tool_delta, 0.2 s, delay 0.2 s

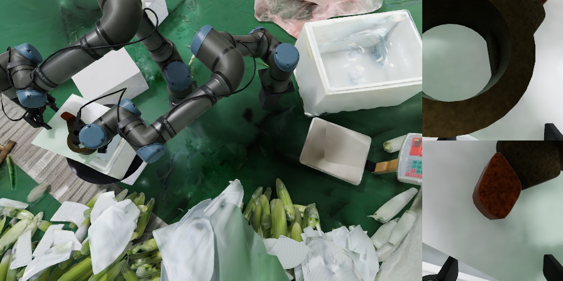R -683 982 384, 27 91 -31, -7 -30 -95, 87. L -454 983 325, -30 89 34, 14 -31 94, 88. Camera 1453, -2 96 28, 100 2 0

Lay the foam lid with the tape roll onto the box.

R496495519500501500501 L497497518500501501499
